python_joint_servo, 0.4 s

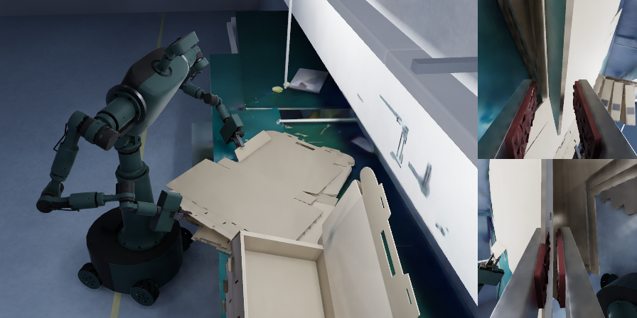R joints 101 -74 72 121 42 -46 -144, 256 -258 74, 51 67 -54, -18 -53 -83, 4. L joints -72 -74 103 -141 -33 33 -62, 278 302 63, 66 -57 -49, 50 -15 85, 21. Camera 910 -1477 1277, -28 78 -56, 94 34 0
right.servo_j([1.767, -1.290, 1.253, 2.112, 0.733, -0.797, -2.506])
right.gripper.move(0.004)
left.servo_j([-1.248, -1.293, 1.793, -2.467, -0.581, 0.568, -1.087])
left.gripper.move(0.021)

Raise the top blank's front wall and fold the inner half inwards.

right.servo_j([1.767, -1.288, 1.249, 2.111, 0.735, -0.798, -2.511])
right.gripper.move(0.000)
left.servo_j([-1.236, -1.282, 1.791, -2.448, -0.604, 0.537, -1.064])
left.gripper.move(0.000)
